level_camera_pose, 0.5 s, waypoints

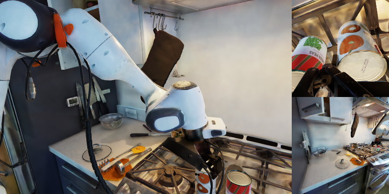R 179 432 538, 23 96 14, -53 0 85, 73. Camera 568, -2 26 97, 100 8 0
R545608385523596514447500585073

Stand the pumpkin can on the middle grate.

R545608385523596514446500584088
